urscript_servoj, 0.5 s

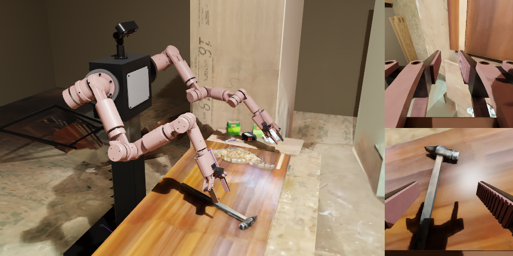R joints -58 71 102 -88 16 97 17, 597 -411 125, 45 -6 -89, -23 -97 -5, 81. L joints -137 -103 101 -50 20 65 54, 714 307 109, 63 11 -77, -78 6 -62, 27. Camera 930 -1680 888, -32 88 -34, 94 34 0
servoj([-1.0084, 1.2333, 1.7840, -1.5372, 0.2850, 1.6934, 0.2983]) # right
rq_move(0) # right
servoj([-2.3831, -1.7904, 1.7644, -0.8770, 0.3485, 1.1265, 0.9502]) # left
rq_move(170) # left

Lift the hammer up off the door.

servoj([-0.8695, 1.3839, 1.6151, -1.1715, -0.0670, 1.3640, 0.5822]) # right
rq_move(165) # left
